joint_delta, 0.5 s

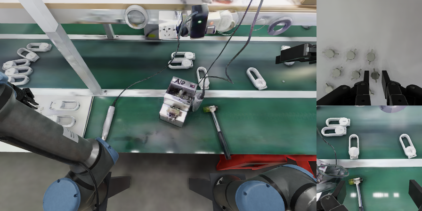R joints -71 -53 -111 -77 82 15, 369 -367 438, 50 1 -87, 1 -100 0, 88. L joints -32 -112 -113 -45 90 -39, 402 690 31, 0 1 -100, 99 10 0, 20. Camera 77 5 762, 42 1 -91, 1 -100 0

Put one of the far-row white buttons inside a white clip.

L501492500504497501484
